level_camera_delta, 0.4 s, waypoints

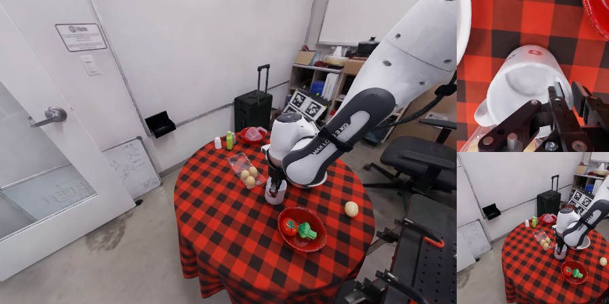R 160 566 426, 0 100 0, -44 0 -90, 16. Camera 642, -3 63 78, 100 5 0

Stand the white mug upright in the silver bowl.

R501472499500500500484
